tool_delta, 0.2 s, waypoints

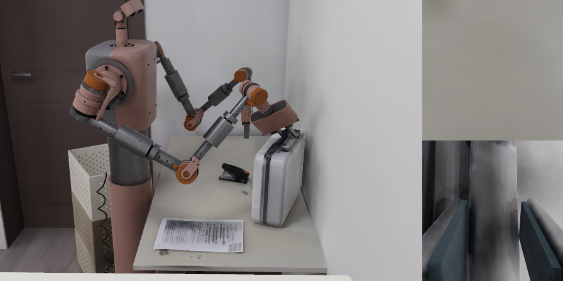R 286 587 1659, 58 71 39, 81 -49 -32, 25. L 169 758 2183, 3 100 -1, -11 -1 -99, 78. Camera 879, 0 34 94, 100 0 0

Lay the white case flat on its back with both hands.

R500500500500500500475 L500503501499500502500
